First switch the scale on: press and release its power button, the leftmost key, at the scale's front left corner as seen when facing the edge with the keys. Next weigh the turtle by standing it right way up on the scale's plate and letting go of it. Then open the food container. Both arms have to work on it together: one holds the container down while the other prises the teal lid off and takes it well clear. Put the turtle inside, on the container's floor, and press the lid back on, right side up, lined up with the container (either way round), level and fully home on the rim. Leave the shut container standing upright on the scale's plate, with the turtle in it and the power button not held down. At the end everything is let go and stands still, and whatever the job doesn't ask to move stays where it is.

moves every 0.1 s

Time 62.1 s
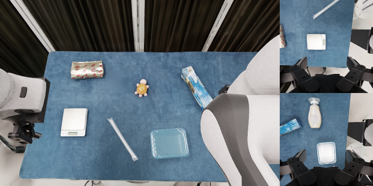C566 R555642283500600496499496400085e555554169 L431637286500600502501502400085e430555166

R496510505500501500460 L497512502500500500460
R492520510501501500460 L494523504500500500460
R486532516501502500460 L490538506499500500460
R481543519500503500460 L487549507498500500460
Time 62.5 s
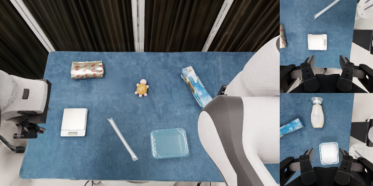C566 R554645286501600499499499400048e555553171 L431642288501600503501503400050e430554168

R478548519499504500460 L485553508498501500460
R476550520498504501460 L483555508497501501460
R476550520498504501473 L482555507497502501464
R477548519498504501487 L481553506497502502479
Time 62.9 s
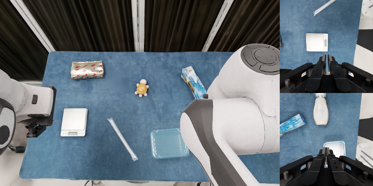C566 R549657292501600500497500400001e554550181 L428656290501600503502503400004e429551176

R476549519499504501500 L481553505498502502494
R476549518499504502500 L481554505498502502500
R476548517499505502500 L481553504498502501500
R476548516499505502499 L481554502497502501500
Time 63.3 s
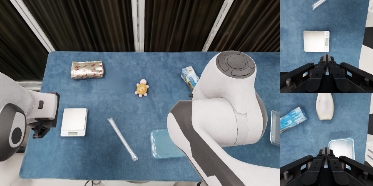C566 R544669297501600501494501400001e553547195 L424669291501600503502503400001e429548187

R477548516499505501499 L481554502497502501499
R477547515499504501499 L481553501497502502499
R481544512499504501499 L481554501497503502499
R485541510499503501499 L482554500497503501499
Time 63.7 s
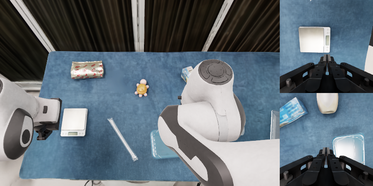C566 R539681301501600502491502400001e552547207 L421683292501600502502502400001e428547201

R489536508498503501499 L483550499498503501499
R492527506 L486539499498502501499
R493521505 L490534498
R494517505 L492529498
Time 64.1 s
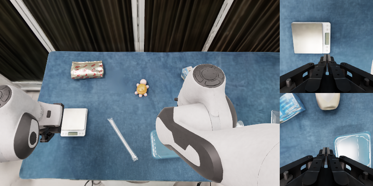C566 R538688301500600500490500400001e551548215 L418694292500600501501501400001e427547213

R495514504 L493525499
R495513503 L493523499
R496513503 L494521499
R496512502 L495517499
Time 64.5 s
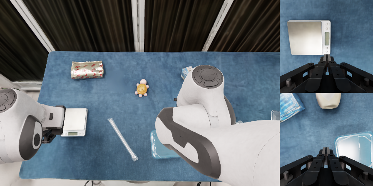C566 R537689302500600500490500400001e551548217 L417698292500600501501501400001e427548218

R496510502 L495516499
R496509502 L495515500
R496508502 L496516500
R496507502 L496517500
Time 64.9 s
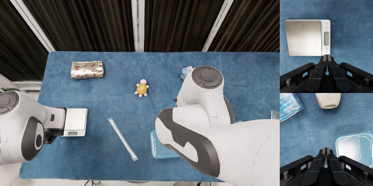C566 R537690302500600500490500401001e551548218 L417701292500600501501501400001e427549222

R496507502 L496515500
R497507502 L496512500
R498506502 L496509501
R500504502 L497507501
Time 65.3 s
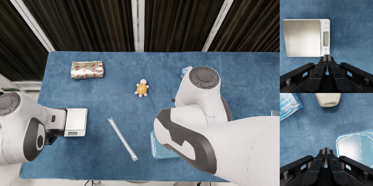C566 R536692302500600500489500401001e551549220 L417703292500600500501500400001e427550224

R501501502 L497507502
L497507501
R501498500 L497506501
R502498499 L497505501
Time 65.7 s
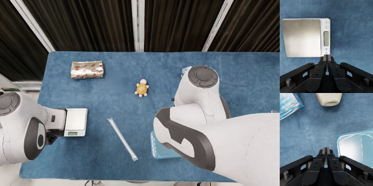C566 R536692303500600500489500401001e551549221 L416704292500600500500500400001e427550225

R502498499 L498503501
R502498498
R502498498
R502498498
